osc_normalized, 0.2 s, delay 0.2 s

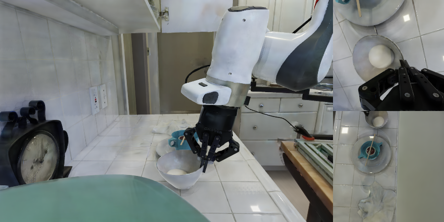R 442 155 73, 21 -8 -98, -97 14 -21, 4. Camera 436 578 322, 21 -94 -25, -98 -21 -3

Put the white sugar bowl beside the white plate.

[-0.058, -0.017, -0.030, 0.003, 0.005, -0.025, 1.00]
